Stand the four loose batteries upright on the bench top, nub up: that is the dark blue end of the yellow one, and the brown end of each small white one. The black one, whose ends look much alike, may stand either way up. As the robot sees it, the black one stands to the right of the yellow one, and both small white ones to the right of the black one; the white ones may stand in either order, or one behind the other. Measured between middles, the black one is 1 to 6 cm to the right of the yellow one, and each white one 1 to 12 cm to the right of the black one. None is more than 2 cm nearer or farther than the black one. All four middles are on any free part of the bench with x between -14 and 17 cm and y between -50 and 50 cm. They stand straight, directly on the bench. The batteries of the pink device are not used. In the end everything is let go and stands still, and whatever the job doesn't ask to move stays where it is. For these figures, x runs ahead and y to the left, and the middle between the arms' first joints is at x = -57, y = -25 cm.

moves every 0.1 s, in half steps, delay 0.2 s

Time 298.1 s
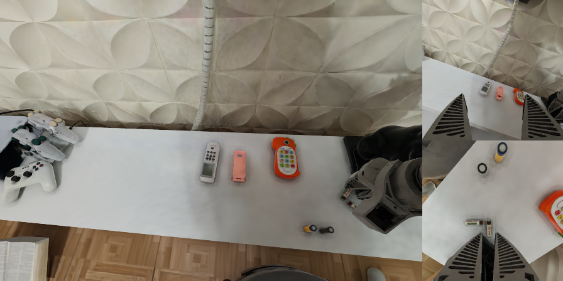C561 R584628280516597518432498573024e629513213 L488584235506539592596471506119e492534074

hold
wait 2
R502508498500500498500
R502514500
R502520500500500496500
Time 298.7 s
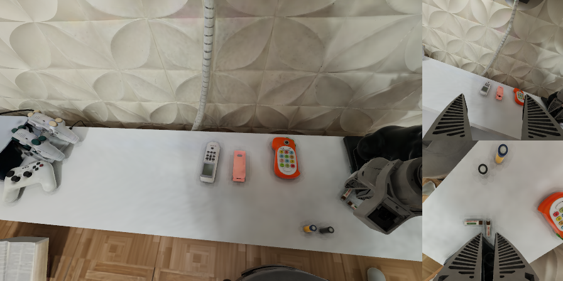C561 R584628280516597518431498573024e629513213 L488584235506539592596471506119e492534074

R502526500
R502526500
R502524498
R500520498e488504503
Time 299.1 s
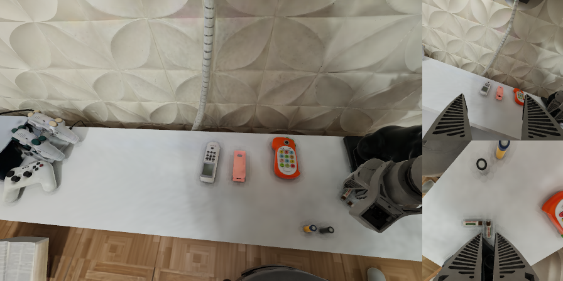C561 R585631281518597518432499573024e627514213 L488584235506539592596471506119e492534074

R500518498e488502503
R496510500
R496510500
R498510496
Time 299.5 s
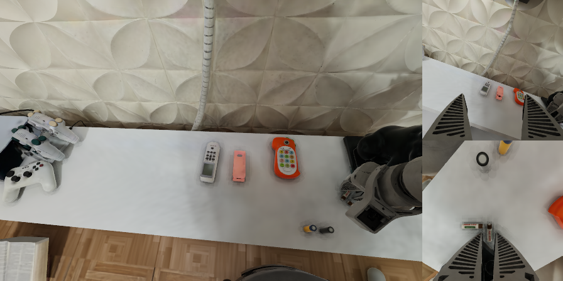C561 R586635281518597518431499573024e626516213 L488584235506539592596471506119e492534074

R497510492
R497508492498500500491
R497506494498500500491
R497504494
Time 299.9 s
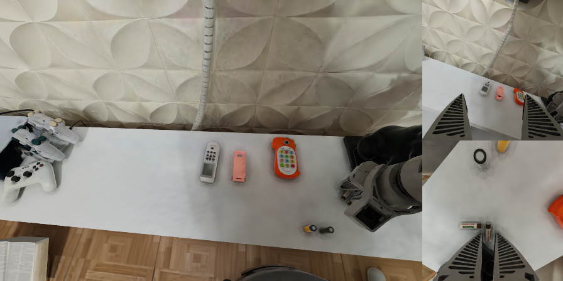C561 R586636282518597518431499573022e626516214 L488584235506539592596471506119e492534074

R497504492
R497504492
R499504494
R500502496498500500492
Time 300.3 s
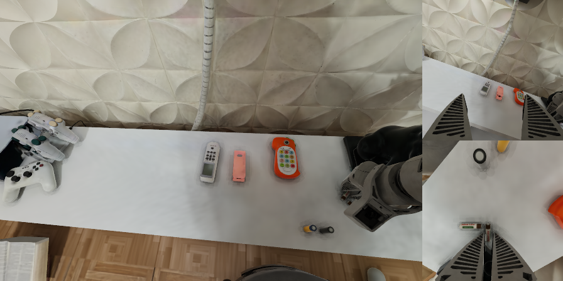C561 R585636281518597518431499573015e625516214 L488584235506539592596471506119e492534074

R500502498500500500492
hold
hold
hold
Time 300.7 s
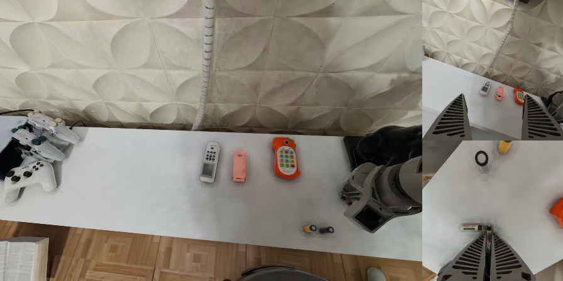C561 R585636281518597517431500573009e625517213 L488584235506539592596471506119e492534074

R496488496500502502500
R493476491503504506500
R486470481505510516500
R484468475508516523500
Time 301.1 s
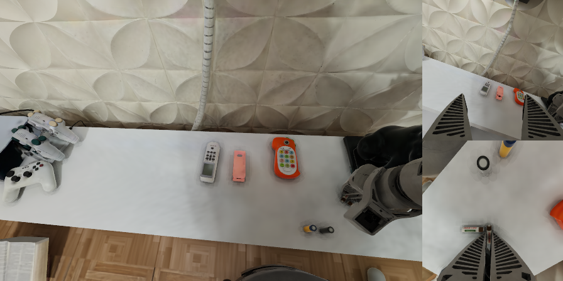C561 R585636279517597517432499573009e627516213 L488584235506539592596471506119e492534074

R485474467509520529500
R485478465509522533500
R489484467507524534500
R491492465505522534500
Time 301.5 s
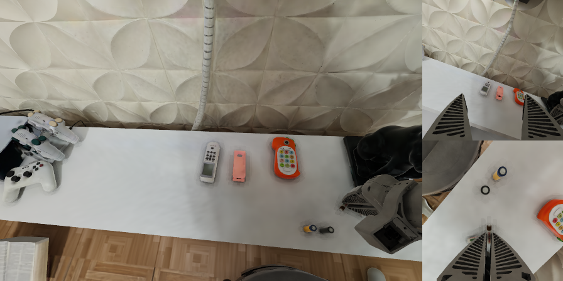C561 R580631272501598521441484579009e639514208 L488584235506539592596471506119e492534074

R491498467503522534500
R493502468501522534500
R498504474499520534500
R496504474499518536500
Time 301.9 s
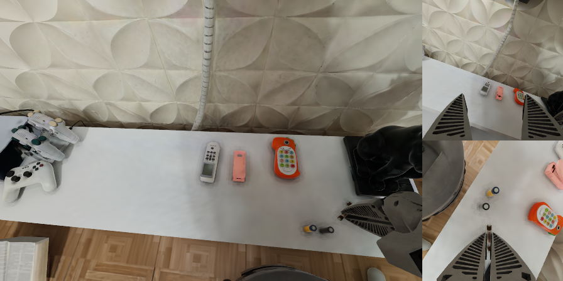C561 R576629265481595525459469586008e654517197 L488584235506539592596471506119e492534074

R498504480497518536500
R498506482495518537500
R501506490495518537500
R505506491493516537500
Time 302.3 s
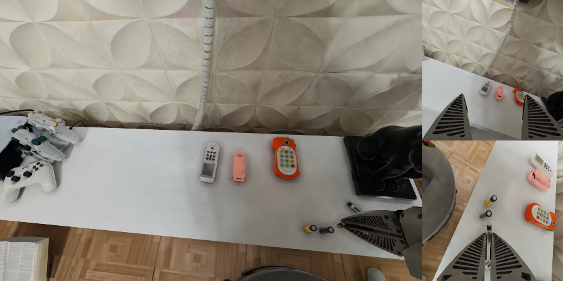C561 R574630260460587528479462590008e663522183 L488584235506539592596471506119e492534074

R508506495493516537500e515532444
R506508497493516537500e510534453
R509518485489514537500
R507510493491514537500
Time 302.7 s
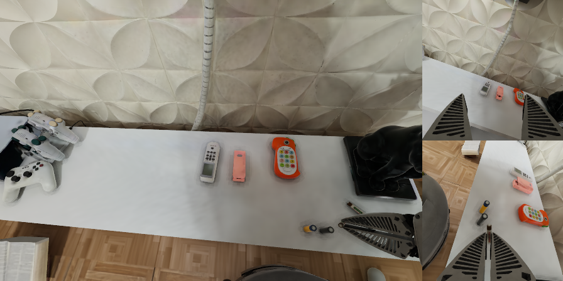C561 R573630259441575530500463593008e667527173 L488584235506539592596471506119e492534074

R506504497493514537500
R504504496491512537500
R501504494489508537500
R499504492489506537500
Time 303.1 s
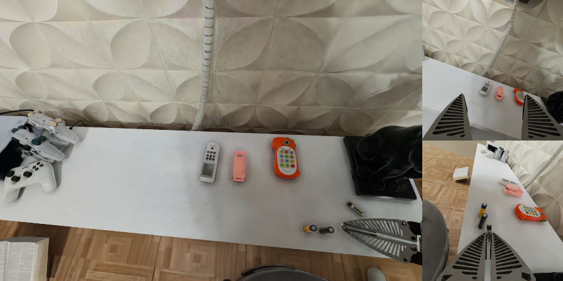C561 R574632258426559532518472594008e666534168 L488584235506539592596471506119e492534074

R497504488489504537500
R499506486489504535500
R497508484489500533500
R494510482489496531500e413592498
